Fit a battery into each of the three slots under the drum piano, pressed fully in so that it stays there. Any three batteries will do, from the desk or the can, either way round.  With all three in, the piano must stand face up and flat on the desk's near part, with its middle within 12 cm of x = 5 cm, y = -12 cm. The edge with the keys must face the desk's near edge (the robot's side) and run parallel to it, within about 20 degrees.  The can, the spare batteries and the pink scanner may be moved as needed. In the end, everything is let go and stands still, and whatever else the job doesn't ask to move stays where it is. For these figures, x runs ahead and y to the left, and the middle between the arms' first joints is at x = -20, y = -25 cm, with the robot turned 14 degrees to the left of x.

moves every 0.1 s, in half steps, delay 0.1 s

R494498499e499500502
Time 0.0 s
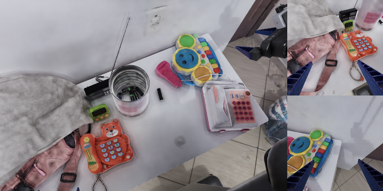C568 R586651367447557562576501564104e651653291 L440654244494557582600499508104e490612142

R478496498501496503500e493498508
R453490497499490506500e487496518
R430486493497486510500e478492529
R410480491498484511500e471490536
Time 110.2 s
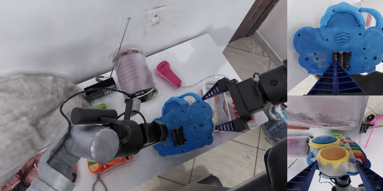C568 R543649295431570484523499403088e660591301 L518660283567570525569429517003e445593210

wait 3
L502502501
L503504502
L506506501
L506506501
L505506499
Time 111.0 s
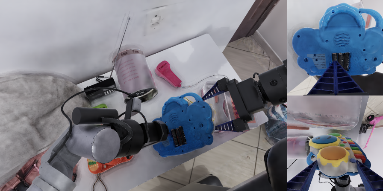C568 R543649295431570483523499403088e660591301 L519661283566570525569429516003e445593211

L505506499
L507508500
L505506499
L505506499
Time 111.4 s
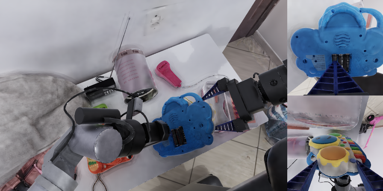C568 R543649295431570483523499403088e660591301 L519661284566570525569429516003e445594211

L505506499
L505508499
L505508499498498499500
L505508499
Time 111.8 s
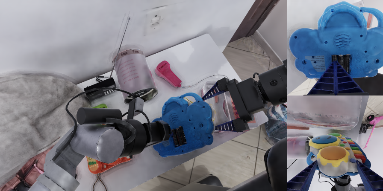C568 R543649295431570483523499403088e660591301 L520662284566570525569429517003e445594212

L507508497
L508508498
L505506499
L505506499
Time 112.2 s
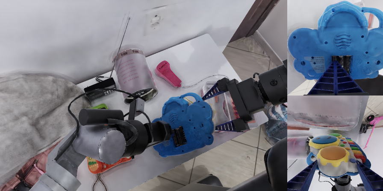C568 R543650295431571484523499403088e660591301 L521663284566570526568429517003e445594212

L500500500
hold
hold
hold
L478478482
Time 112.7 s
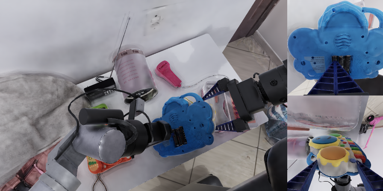C568 R543650295431571484523499403088e660591301 L521663284566570525568429518003e445594211

L453454465
L454436452499502502500
L470430440497504501500
L488456465
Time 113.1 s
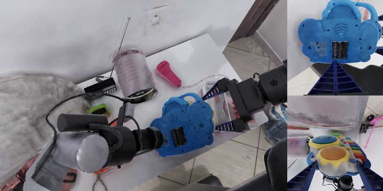C568 R543649295431571483523499403088e660591301 L513651274567571522568429518003e446590202

L496488491
hold
hold
L499498502e500502504
L491492511499504495500e496506514
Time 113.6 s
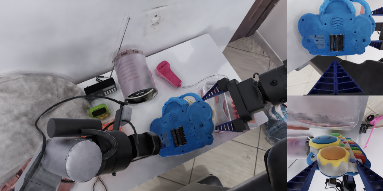C568 R543649295431570483523499403088e660591301 L513649273567571523569429517003e447589199

L482486522498506485500e491516527
L473482533499504478500e489526531
L468478539502502473500e488534532
L465474540504502470500e489538531
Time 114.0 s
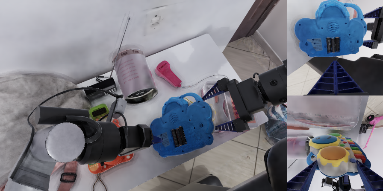C568 R543649295431570483523499403088e660591301 L509646277576562519561422514003e446592203

L462476536506500471500e491540527
L467482532506498474500e493536519
L477490519505498484500e496524511
L489498507501498494500e498510503
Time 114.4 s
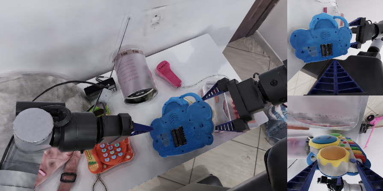C568 R543649295431570483523499403088e660591301 L503641284587545520544411509003e444599208

L496498502
hold
hold
hold
R492480498505500484490
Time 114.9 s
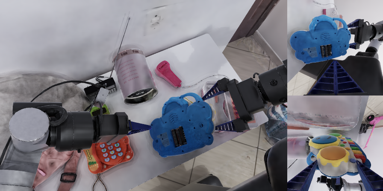C568 R543649295431570483523499403088e658591302 L502641284587544521543410509003e444600209

R487460495508500470490
R481450493512496468490
R479454499511498469490
R478460498511498469490
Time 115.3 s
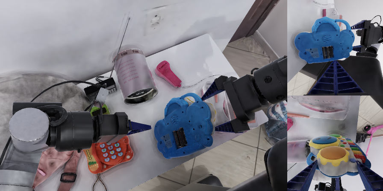C568 R541643293451586487522498403088e644588311 L502641284587544521543410509003e444600209

R479464497512500468490
R480472495510500467490
R480474498509500468490
R480480498508500467490
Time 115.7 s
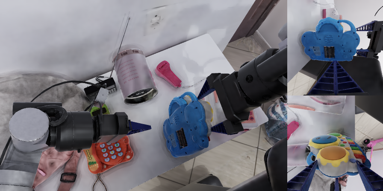C568 R538638292471595492523499403088e624582316 L502641284587544521543410509003e444600209

R480482498509500466490
R483486497509502468490
R487488499508502475490
R489492498505500480490e434498486
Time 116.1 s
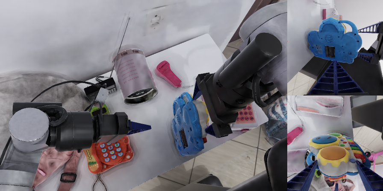C568 R534635290496600499523500403087e602576314 L502641284587544521543410509003e444600209

R493494500502500489490e461506495
R491494499502502489490
R493494500505502484490
R492494498507500481490
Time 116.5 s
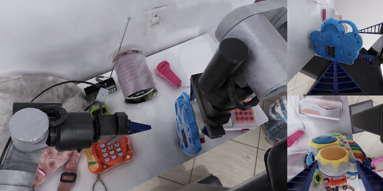C568 R533635290505600500522499403087e594576312 L502641284587544521543410509003e444600209

R494494499505500484490
R496496500502500492490
R501498503
R502498504
